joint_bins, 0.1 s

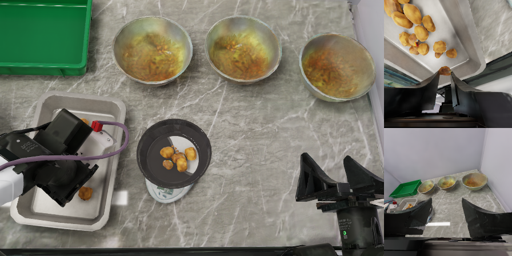R joints 7 0 32 -30 6 15, 175 -290 278, 100 2 4, 3 -97 -26, 82. L joints -35 76 47 -52 1 7, 171 190 66, 11 -10 -99, -66 -75 1, 29. Camera 3 -10 848, 37 -8 -93, -2 -100 8

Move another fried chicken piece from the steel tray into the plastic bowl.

128 128 128 128 128 128 255 123 133 142 118 127 122 83
